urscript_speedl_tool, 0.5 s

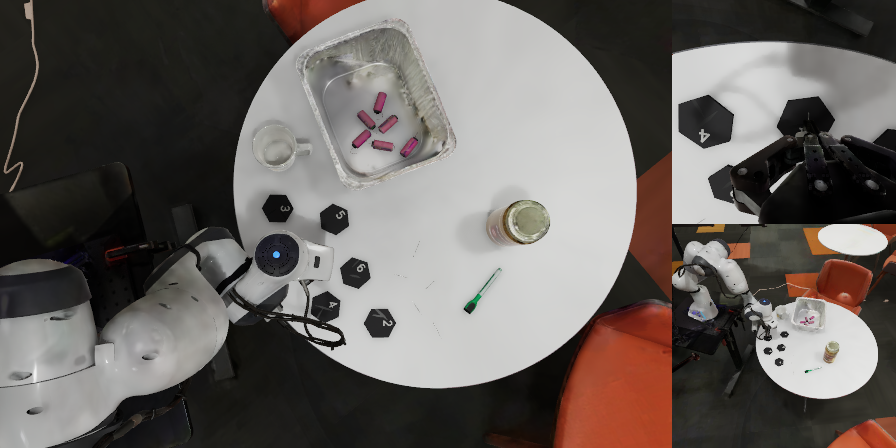R -96 1188 29, -1 100 0, -59 0 81, 1. Camera 1207, 0 100 9, 100 0 0

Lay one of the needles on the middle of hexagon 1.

speedl(in_tool([0.000, 0.000, 0.001, 0.00, 0.00, 0.00]), a=5)
rq_move(255)
